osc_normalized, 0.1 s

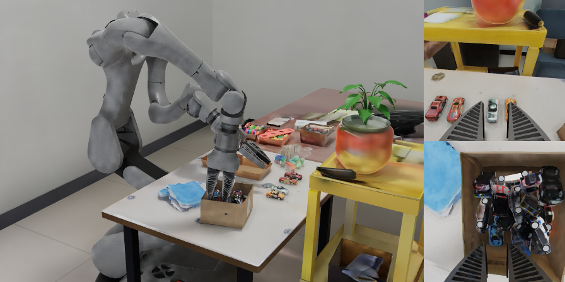R 479 -344 77, -13 -11 -99, 98 11 -14, 32. L 563 -60 111, 82 -11 -57, -13 -99 0, 37. Camera 965 -1730 818, -32 88 -34, 94 34 0

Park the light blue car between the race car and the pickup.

[-0.004, 0.000, -0.024, 0.000, 0.000, 0.000, 0.47, 0.000, 0.000, 0.000, 0.000, 0.000, 0.000, 0.36]
